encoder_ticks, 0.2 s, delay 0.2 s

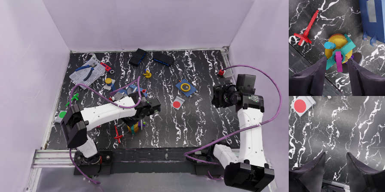R joints -13 55 59 -57 -18 -21, 228 -315 205, 61 17 -77, 26 -97 -1, 36. L joints -63 93 77 -87 -30 -117, 163 109 142, 35 40 -85, 76 -65 2, 35. Camera -178 29 962, 50 1 -87, -1 -100 -1
1898,2673,2715,1394,1842,1804,36,1331,3102,2919,1059,1705,719,35

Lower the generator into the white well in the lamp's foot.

1898,2672,2718,1394,1840,1804,37,1340,3117,2913,1083,1725,734,35
